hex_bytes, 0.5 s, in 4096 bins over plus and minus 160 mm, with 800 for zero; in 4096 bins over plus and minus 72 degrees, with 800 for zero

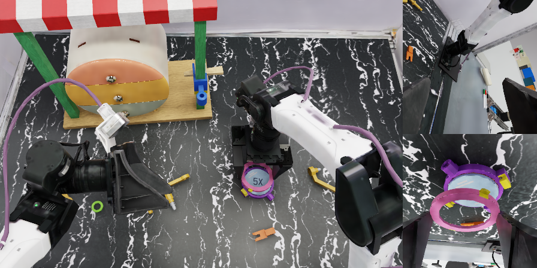R 135 797 295, -4 100 -8, 100 5 3, 79. L -68 604 186, 100 0 6, 3 -86 -50, 89. Camera 853, 0 90 44, 100 0 0

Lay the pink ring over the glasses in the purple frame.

80D80188B8098007FB93A80B80A8027FF801803000
